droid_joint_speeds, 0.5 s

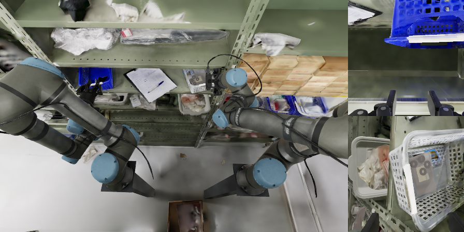R joints -46 -88 -133 -18 72 -58, 510 -159 664, 57 14 -81, 81 7 59, 88. L joints -22 -126 -148 80 23 193, 483 532 685, 99 2 -12, -2 100 0, 44. Camera -138 45 1442, 48 2 -88, 3 -100 -1

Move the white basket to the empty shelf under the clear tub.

[0.01, -0.10, -0.05, 0.24, -0.01, -0.23, 0.00, 0.00, 0.00, 0.00, 0.00, 0.00, 0.00, 0.50]
